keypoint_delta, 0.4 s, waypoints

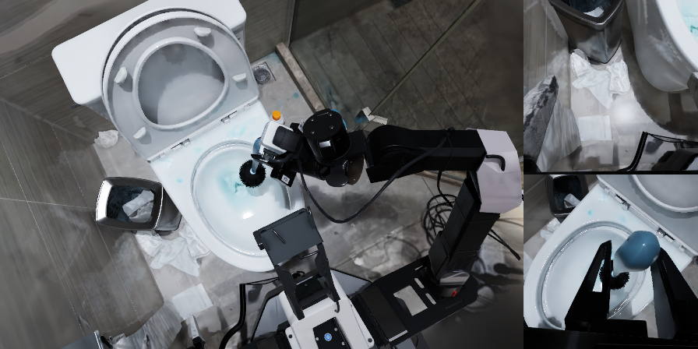R -1 601 161, -75 58 31, 38 -1 92, 28. L -209 783 -219, -34 57 75, 91 1 41, 101. Camera 1352, 0 98 18, 100 0 0

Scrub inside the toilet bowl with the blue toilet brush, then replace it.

R482559485509499519487500468 L500500500
